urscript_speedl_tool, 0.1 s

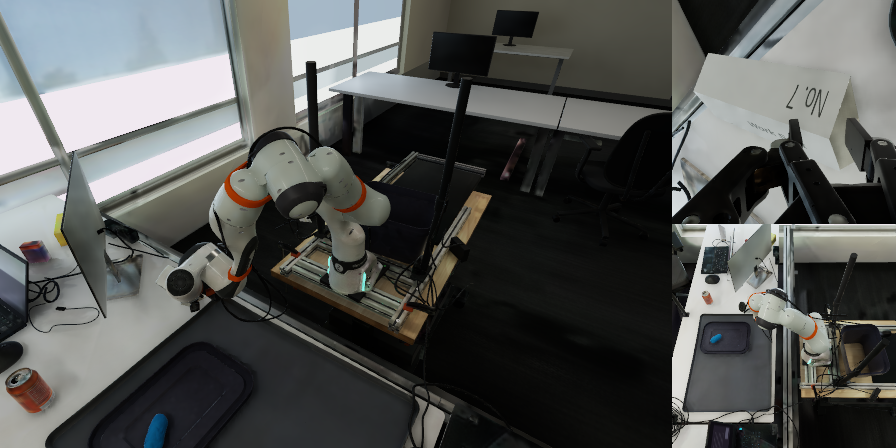R -495 911 872, -26 75 61, 29 66 -69, 38. Camera 951, 0 58 82, 100 0 0

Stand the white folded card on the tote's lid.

speedl(in_tool([0.005, -0.011, 0.020, 0.31, 0.01, 0.00]), a=5)
rq_move(143)
